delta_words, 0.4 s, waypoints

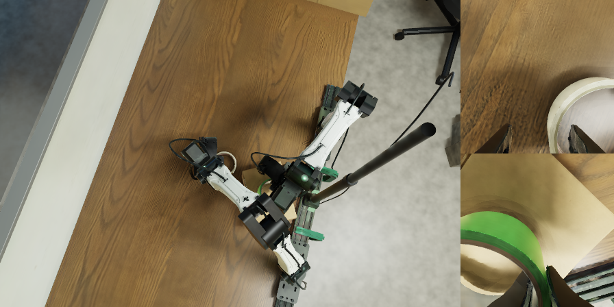R 160 1176 193, -16 98 12, 56 -1 83, 10. L -69 1284 281, -2 94 35, 100 1 3, 43. Camera 1322, 0 97 24, 100 0 0

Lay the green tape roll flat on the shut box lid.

R right 4 down 9 away 6 tipaway 1 tipright 1 close 10 L right 13 down 25 near 5 tipnear 2 tipright 2 open 1
